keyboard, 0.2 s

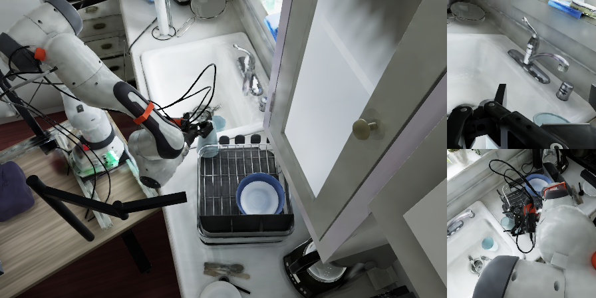R -88 984 773, 38 20 90, 91 -26 -33, 88. Camera 1201, 0 84 54, 100 0 0

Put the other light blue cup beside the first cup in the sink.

> a7 f7 s13 i5 e7 l4 x1
